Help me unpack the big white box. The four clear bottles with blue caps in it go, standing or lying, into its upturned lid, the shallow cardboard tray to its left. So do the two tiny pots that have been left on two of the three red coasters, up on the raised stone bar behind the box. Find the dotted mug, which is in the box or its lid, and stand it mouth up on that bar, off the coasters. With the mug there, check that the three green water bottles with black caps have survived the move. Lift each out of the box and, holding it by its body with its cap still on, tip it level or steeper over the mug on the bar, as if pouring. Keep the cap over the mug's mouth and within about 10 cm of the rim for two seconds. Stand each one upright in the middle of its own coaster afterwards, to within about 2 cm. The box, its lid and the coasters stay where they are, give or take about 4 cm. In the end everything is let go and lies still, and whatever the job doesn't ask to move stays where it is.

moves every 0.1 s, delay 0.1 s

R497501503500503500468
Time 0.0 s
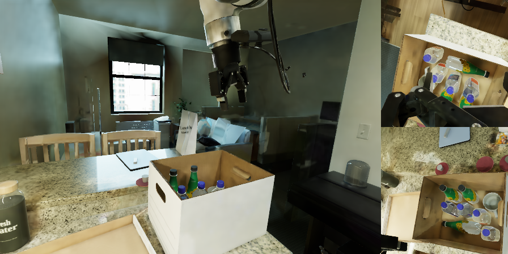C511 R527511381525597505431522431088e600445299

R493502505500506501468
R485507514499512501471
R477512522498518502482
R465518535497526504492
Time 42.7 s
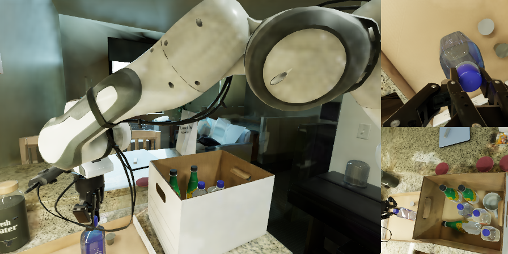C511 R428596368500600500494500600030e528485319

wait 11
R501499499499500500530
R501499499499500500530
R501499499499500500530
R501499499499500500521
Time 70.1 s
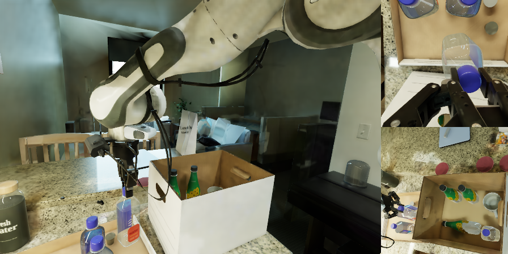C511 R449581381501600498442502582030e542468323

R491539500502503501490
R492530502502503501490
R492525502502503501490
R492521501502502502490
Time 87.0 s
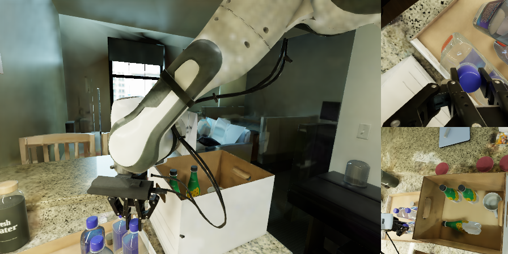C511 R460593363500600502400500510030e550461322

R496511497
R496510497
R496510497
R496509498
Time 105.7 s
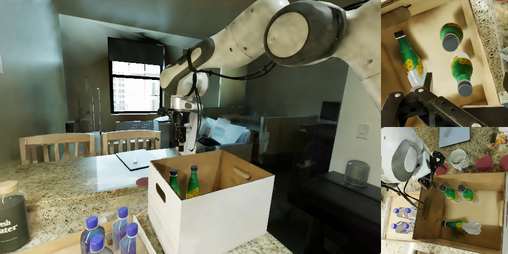C511 R485563440498600492483508598088e553470349

R554559440495482498500
R551567447496485499500
R549570451496487499500
R544568456497489499500
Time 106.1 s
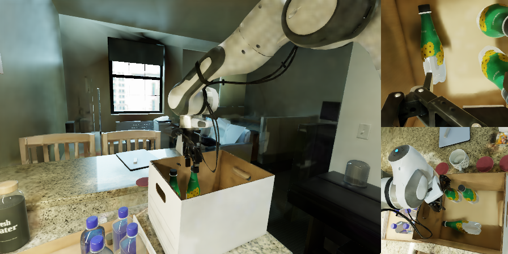C511 R501582423505599486464515592088e558463344

R539564461497490499500
R530553468498492500500
R524546476498494500500
R515535484499496501500
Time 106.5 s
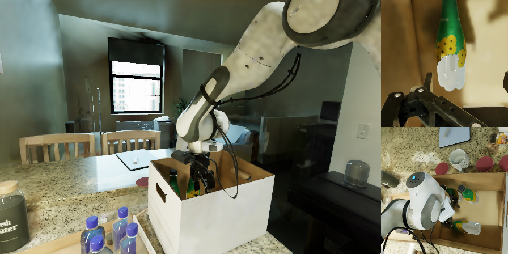C511 R511601413509598485457517589088e557463343

R510526490499498501500
R505516493e501503507
R503509495498499502500e503501506
R503505497498499502500
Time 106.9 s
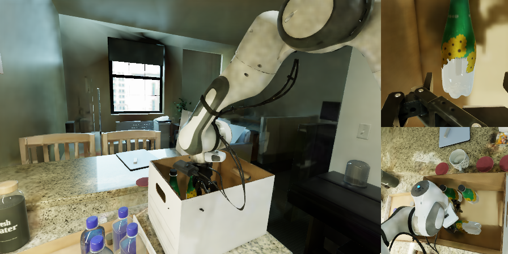C511 R513608410510598486455517588088e556465344

R505504499
R506503499
R505503498
R505503498
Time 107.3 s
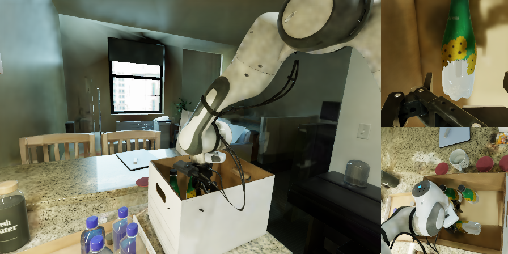C511 R513608410509598485455517588088e556465345

R504503498
R502502498
hold
R499500499
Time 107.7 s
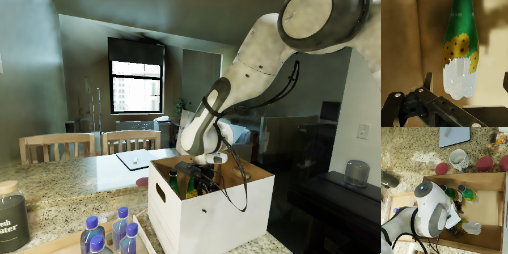C511 R515609410509598485454518587088e557465346

R498499499
hold
hold
hold
hold
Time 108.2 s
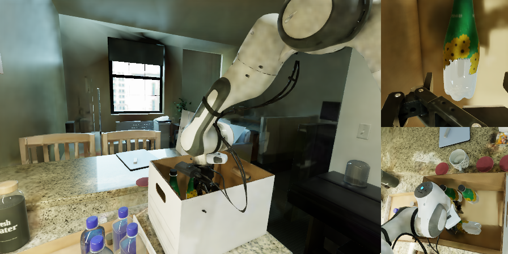C511 R514609409509598484454518587088e557465346

R500509499
R501518498
R503535496
R505550495
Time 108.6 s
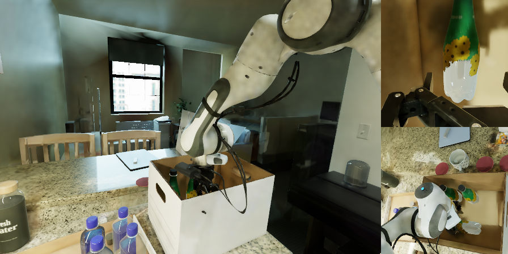C511 R514611409508598484454517587088e556466346

R506555495
R506554496
R504543498
R502533500
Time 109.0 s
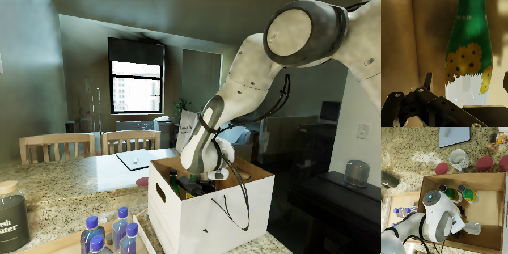C511 R516625406508598484455518587088e551471350

R499519502
R497510504
R496505505
R496504506
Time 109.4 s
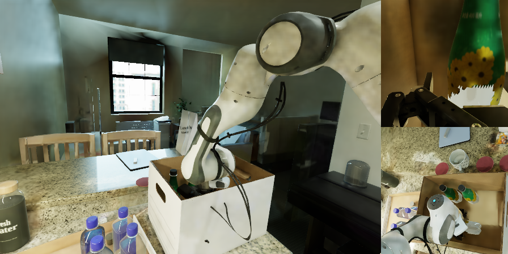C511 R517630405509598484455518587088e549475352

R496504505
R497504504
R499504502
R500503501
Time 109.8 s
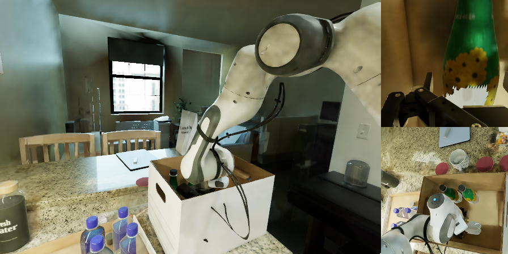C511 R516630406508598485454517587088e549475352

hold
hold
hold
R500498499
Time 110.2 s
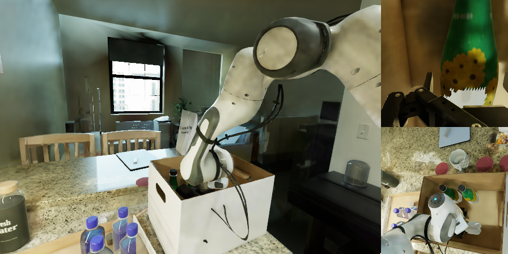C511 R516631407509598485454518587088e549476353

R500498498
R500498498
R501498498
R501498498
R501498499
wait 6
R500499500500501500460
R500499500500500500460
R501500499500500500460
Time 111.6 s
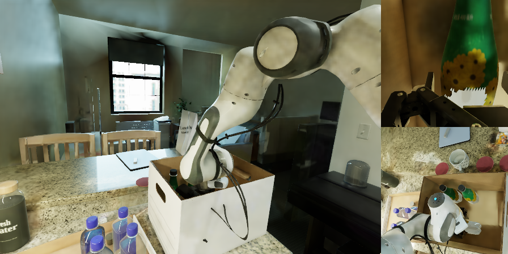C511 R516631406509598484454518587080e549476353

R501500499500500500460
R501500500500500500460
R501500500500500500460
R501500500500500500460
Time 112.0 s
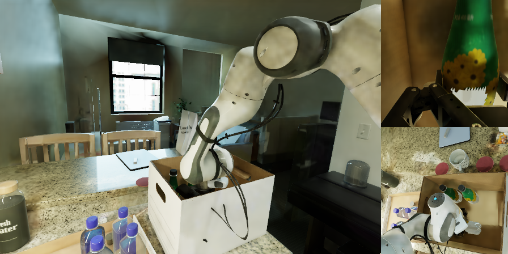C511 R516631406509598484455518587065e549476352

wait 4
R501496500
R501491500
R501479504502500501490
R502466508504500501490
R503447515507499501490
R505433520510498501490
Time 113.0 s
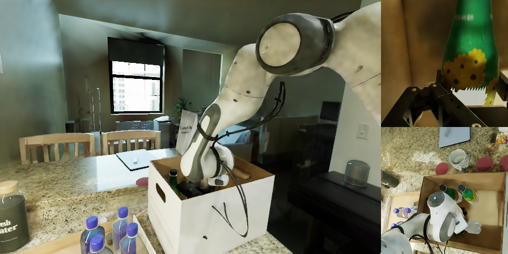C511 R516628408507599485455516588065e551474351

R506421525513497501490
R507415528515498501490
R508412529517498501490
R508413530518498502490
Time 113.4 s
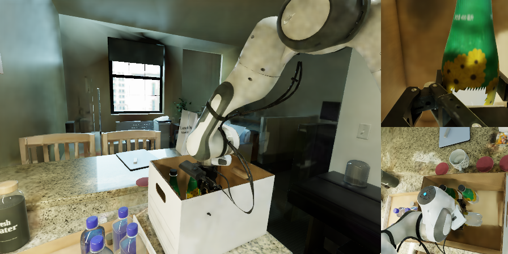C511 R517607419505600498452504588065e558464345

R507414530518498502490
R506415531518498503490
R502420535518499503490
R499425538518499504490
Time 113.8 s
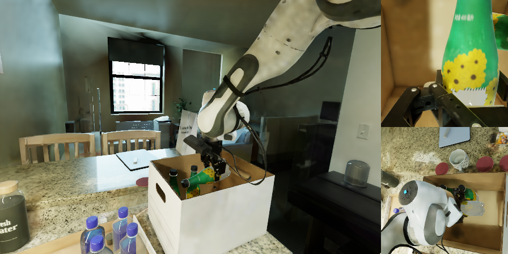C511 R520583430503599515450489586065e569454337

R491437545516499503490
R483446554516498503490
R471460567514498502490
R463472577514498501490
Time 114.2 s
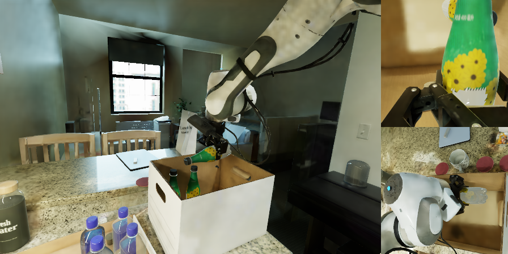C511 R521565442500596527450476583065e575451334

R456483587513498500490
R452493594512498500490
R449500596512497500490
R447505596513497501490
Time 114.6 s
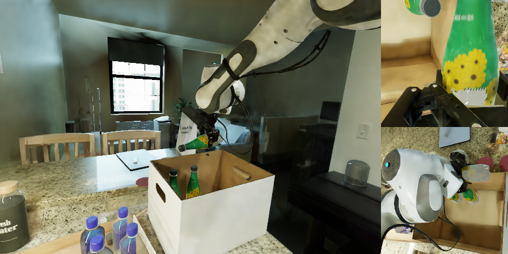C511 R513558461498593536450468580065e568457341

R451510587514497501490
R454513579515497502490
R460516562514496502490
R465516550513496502490
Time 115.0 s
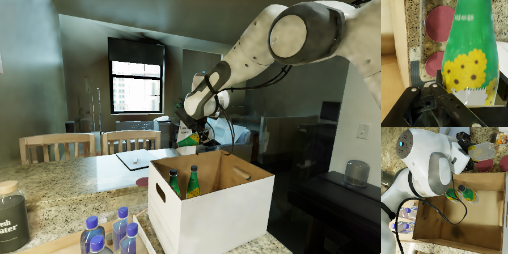C511 R505562483497589545449460576065e557469352

R471512534510497502490
R476508524507497502490
R479500517506498502490
R480495514505498503490
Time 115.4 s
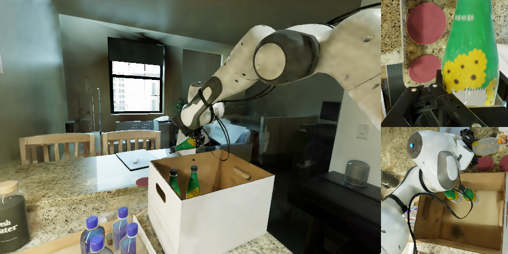C511 R502568490497587550448456573065e553477357

R481492512505498503490
R482492511505498503490
R482493510504498502490
R482494510504498502490
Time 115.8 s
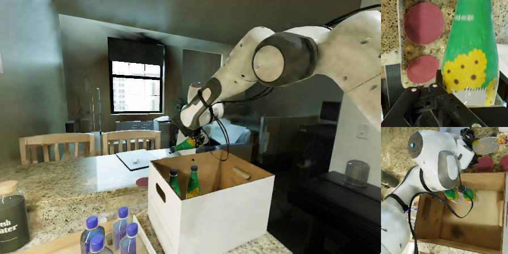C511 R501568491497586550448456573065e552477358

R484495508504499502490
R489498506503499501490
R495500504
R499501502
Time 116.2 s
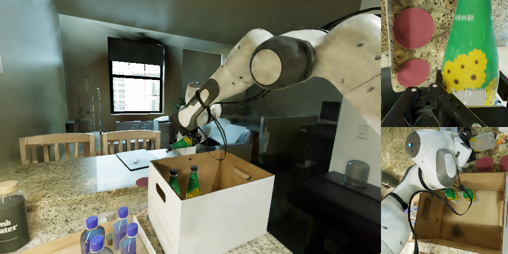C511 R497567493494584553447452570065e551479358

hold
R502499500
R502498500
R502498499
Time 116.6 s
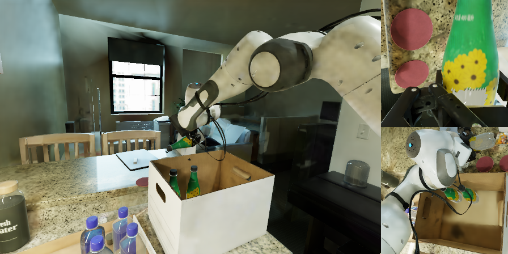C511 R497567493494584554447452570065e551480359

R502499499
R501499499
R501499499
R501499499
R501499499
R501499499
R501499499
R501499499
R501499499
R501499499
R501499498
R501499498
R501499498
R501499498
R501500498
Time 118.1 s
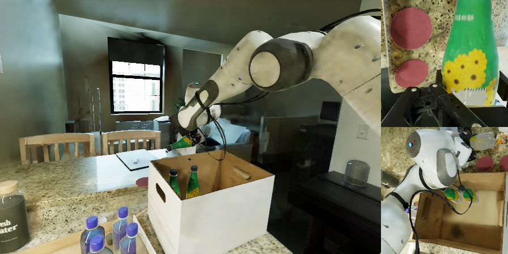C511 R497567494494584554448452570065e551480359

R501500498
R501501498
R501501498
R501501498
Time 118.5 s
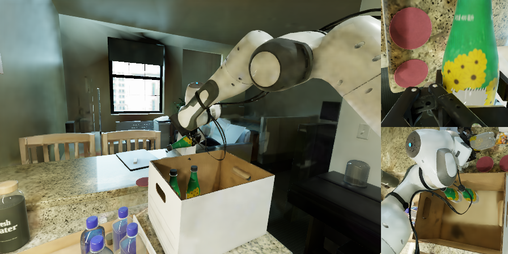C511 R497567494494584554447452570065e551480359

R501501498
R501501498
R501500498
hold
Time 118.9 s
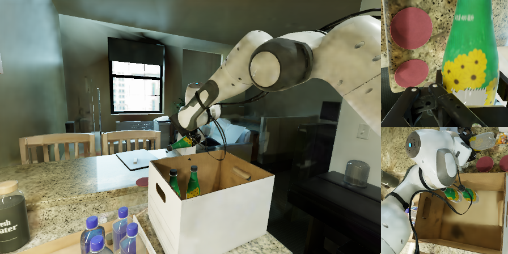C511 R497567493495584554447452570065e551480359

hold
hold
hold
hold
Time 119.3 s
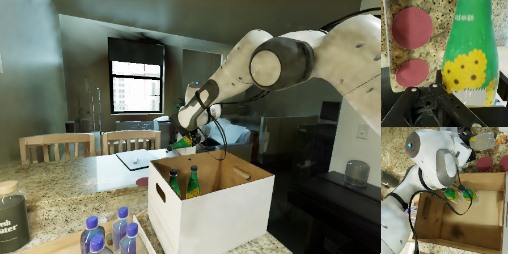C511 R497567493495584554447452570065e551479358

hold
R501499502499500501490
R502496503499500503490
R505495506496500507490
R508495509493500512490
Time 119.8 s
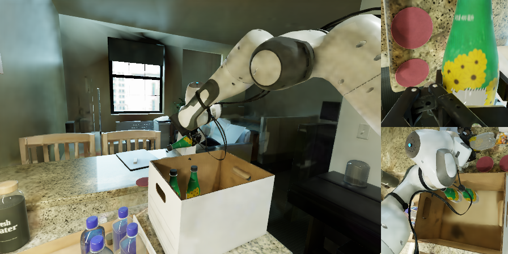C511 R497566493494584554448452570065e552479359

R511496512489500520490
R513497514486499525490
R513498516484498531490
R511498517483498534490
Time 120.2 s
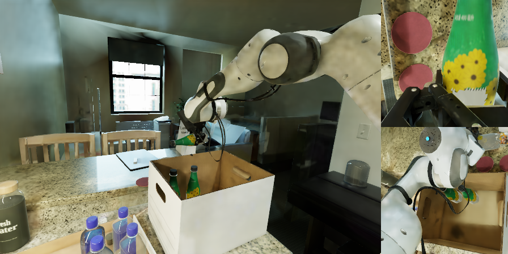C511 R502566495481587545458451576065e560477364

R508498517482498537490
R506497518482498538490
R504497520483499540490
R503499524483500540490
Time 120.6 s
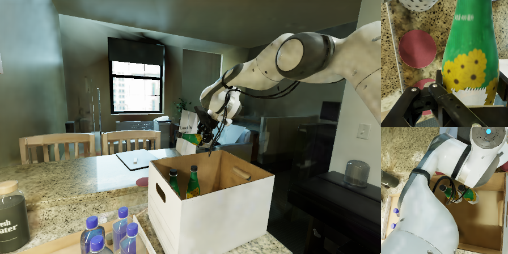C511 R508567497452583528474456586065e575478372

R503501526483500541490
R503500528484501542490
R504499530484502543490
R506498530484503543490
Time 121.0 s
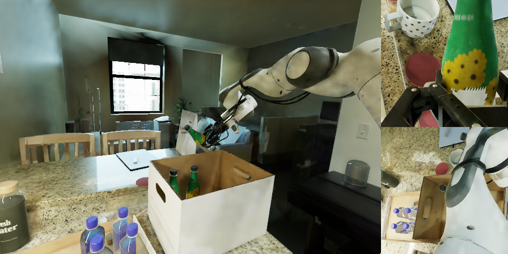C511 R511569498426566512487468594065e587486381

R510498528484503544490
R514499525484504544490
R518502521485505542490
R521504519486505540490
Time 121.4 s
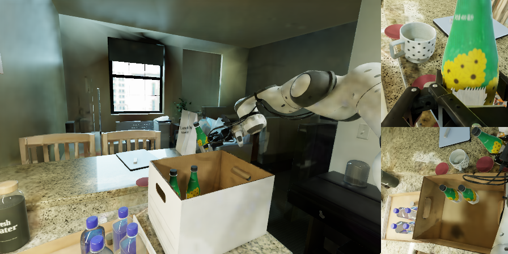C511 R514572499408538503497485599065e597502388

R520507516489505534490
R519508516491505530490
R515508517495506523490
R511506518497506518490
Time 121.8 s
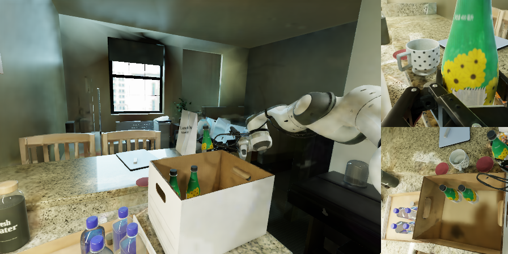C511 R518578498401516500499498600065e603516392

R509503518499505514490
R508500518500505511490
R507498518501505510490
R507498517501505509490
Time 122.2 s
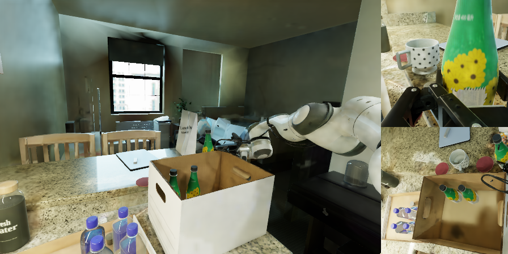C511 R519584498400507501501501600065e603525392

R506498516501504508490
R505499515501504508490
R506499515501504508490
R506499514501504507490
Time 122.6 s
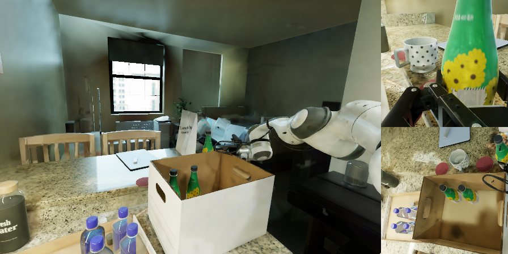C511 R519585499400506501501501600065e603528392

R507497514500504507490
R507496513500504507490
R507496513500504506490
R507496513500504506490
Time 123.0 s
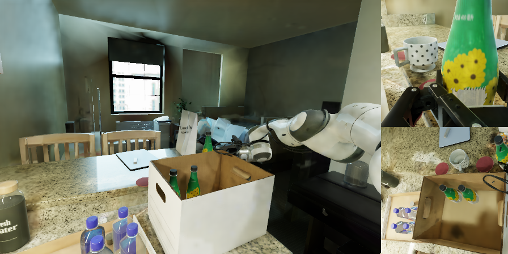C511 R519586499400505501501500600065e602530392

R507496513500504506490
R507496513500504506490
R507496513500505506490
R506496512500504504490
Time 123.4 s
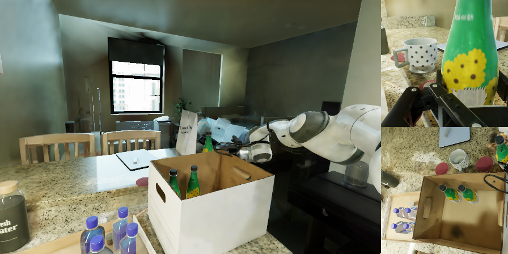C511 R520586500400503501501501600065e602532392

R505496510501503502490
R505497508
R503497505
R501497503
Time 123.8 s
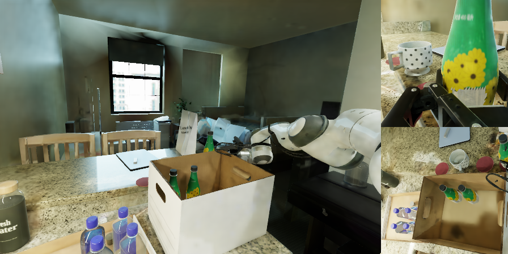C511 R521586502400500504504501600065e602535392

R499497501
R498498500
R497499499
R497499499
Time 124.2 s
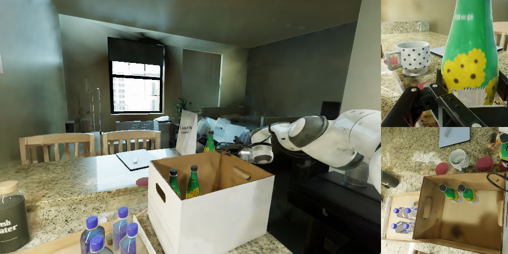C511 R522586503400500505505500600065e602535392

R498499499
hold
hold
hold
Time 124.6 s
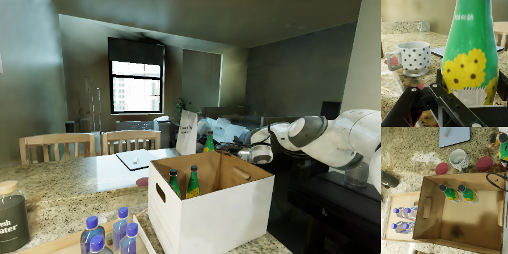C511 R521586502400500504504500600065e601535392

hold
R501499499500500500518
R501499499500500500518
R501500499500500500518
R502502498499500500511
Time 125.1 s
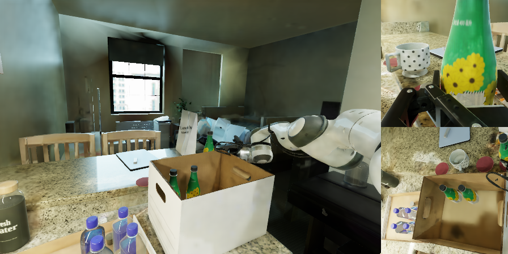C511 R521584503400499505505500600076e601535392

R506506496
R510508496
R520508496
R529505496
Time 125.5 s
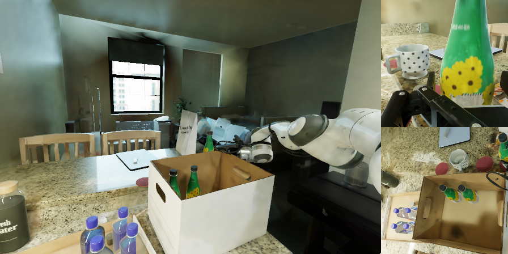C511 R522584503400499505505501600083e602534392

R536497494500500497500
R541490492500499495500
R538476490499500491500
R533465488499500488500
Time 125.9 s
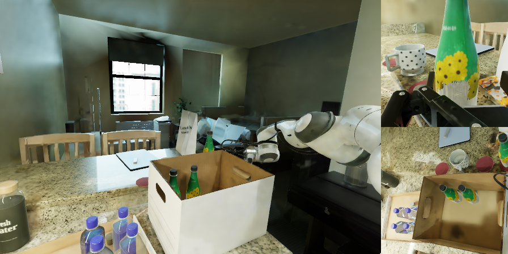C511 R530583505400500508508502600083e607532392

R521452485498502483500
R512445484496504478500
R502448473495505476500
R498454462494505475500
